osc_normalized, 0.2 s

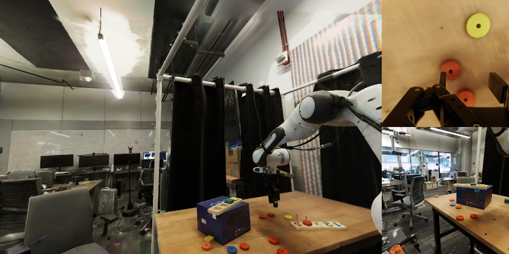R 608 -268 70, 2 -1 -100, -87 49 -2, 54. Camera -57 508 389, 90 -40 15, -40 -92 -5

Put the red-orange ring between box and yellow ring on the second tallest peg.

[0.032, 0.006, -0.011, 0.000, 0.000, 0.000, -0.31]
